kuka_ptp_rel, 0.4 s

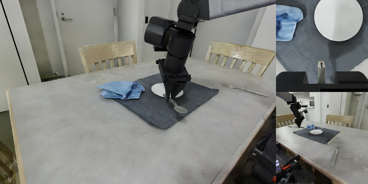R joints 23 132 114 -62 17 54, 438 167 76, 28 -21 -94, -55 -84 2, 11. Camera 197 522 314, 66 -59 -47, -65 -76 5

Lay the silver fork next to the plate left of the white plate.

PTP_REL {A1 -4.38, A2 0.62, A3 -0.19, A4 8.55, A5 -5.18, A6 -20.49}
GRIP(0.0)
